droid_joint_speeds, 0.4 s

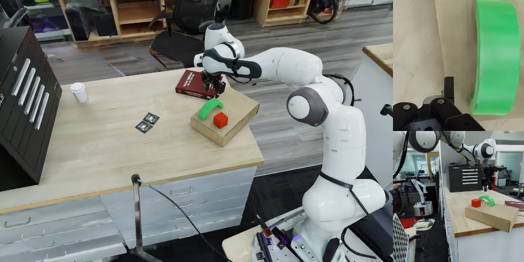R joints -10 34 29 -76 -16 107 -91, 706 131 204, 2 -1 -100, -94 -35 -2, 64. Camera -189 577 1057, 61 -25 -75, -38 -93 0

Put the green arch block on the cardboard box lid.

[-0.01, -0.02, 0.01, 0.00, 0.01, -0.01, -0.01, 0.27]
